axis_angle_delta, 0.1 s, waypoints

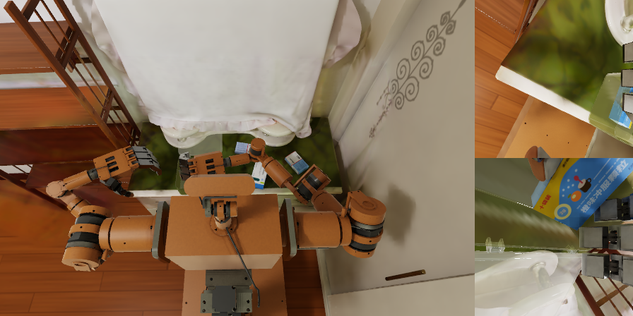R 408 158 57, 56 16 -82, -49 -73 -47, 54, tips -130 -47 137, -169 -122 127, -129 -138 130, -105 -163 118. L 300 427 151, -21 9 -97, 94 -25 -23, 115, tips -132 40 142, -207 171 112, -182 200 111, -151 224 101. Camera -197 -43 1270, 48 1 -87, -2 -100 -2

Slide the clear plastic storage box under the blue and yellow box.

right position: 0.1 -0.1 0.0; rotation: 0.56 -0.65 0.52 0.2; gripper: 6.2; thumb: 0.0 0.0 0.0; index: -0.3 -0.3 0.2; middle: -1.2 -1.0 0.0; ring: -1.0 -0.9 0.0
left position: 0.0 0.0 0.0; rotation: -0.06 -0.33 0.94 0.2; gripper: 11.5; thumb: 0.0 0.0 0.0; index: 0.0 0.0 0.0; middle: -0.1 0.1 -0.1; ring: -0.1 0.0 -0.1
